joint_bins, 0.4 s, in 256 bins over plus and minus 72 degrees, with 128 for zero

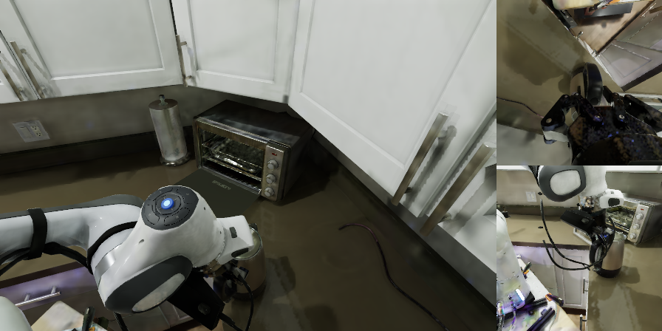R joints -13 -40 -28 -162 -14 139 -23, 318 -226 174, 27 -3 -96, 7 100 -1, 56. Camera 78 -391 726, 72 32 -61, 40 -91 0

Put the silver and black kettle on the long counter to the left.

128 128 128 128 128 128 128 163
